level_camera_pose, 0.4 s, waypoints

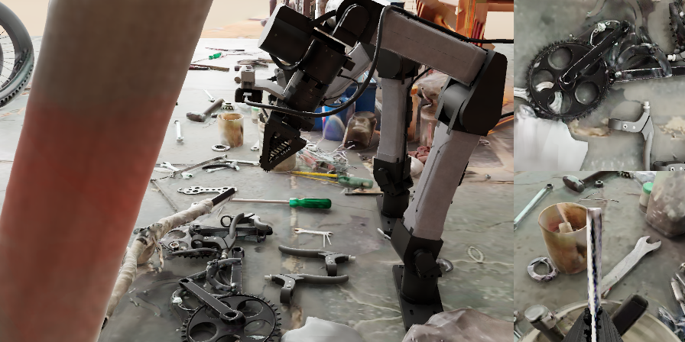R 52 423 1534, -38 33 86, 91 -1 41, 5. L 21 297 798, -47 88 4, 10 1 100, 94. Camera 612, 0 38 92, 100 0 0
R513606633462533586591499541005 L505574450453588504510501600094

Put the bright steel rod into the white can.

R513606633461533586591499541044
